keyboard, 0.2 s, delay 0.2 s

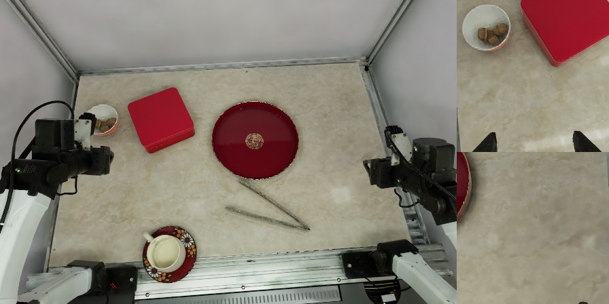R 397 720 280, -10 78 62, 99 1 15, 58. L -342 701 295, 3 85 52, 100 1 -7, 60. Camera 927, 0 92 40, 100 0 0

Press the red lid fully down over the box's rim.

L> a5 f8 s15 i1 q1
